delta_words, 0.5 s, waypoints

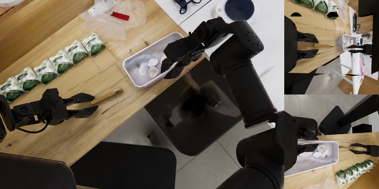R 32 813 252, -43 87 -25, -52 -2 85, 16. L -245 835 146, 64 71 29, 42 -1 -91, 31. Camera 855, -7 98 21, 100 7 0

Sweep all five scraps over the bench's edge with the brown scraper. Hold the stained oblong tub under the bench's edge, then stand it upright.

R up 2 away 1 tipaway 0 open 6 L right 1 up 4 away 2 tipaway 0 open 9
